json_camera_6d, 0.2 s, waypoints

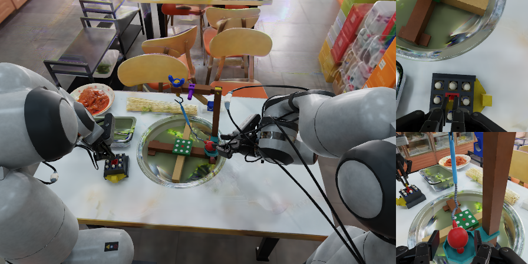R 77 36 962, -72 -6 69, 60 -56 57, 53. L -342 97 1023, 27 60 76, 13 76 -64, 11. Camera 952, 0 -63 -78
{"right": {"position": [0.077, 0.036, 0.962], "rotation": [-0.351, -0.828, -0.437, 0.602, -0.557, 0.572], "gripper": 0.053}, "left": {"position": [-0.342, 0.097, 1.023], "rotation": [0.953, -0.274, -0.126, 0.132, 0.755, -0.642], "gripper": 0.011}}

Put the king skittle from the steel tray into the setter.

{"right": {"position": [0.077, 0.036, 0.962], "rotation": [-0.351, -0.828, -0.437, 0.602, -0.557, 0.573], "gripper": 0.054}, "left": {"position": [-0.342, 0.100, 1.029], "rotation": [0.953, -0.274, -0.127, 0.130, 0.753, -0.645], "gripper": 0.000}}
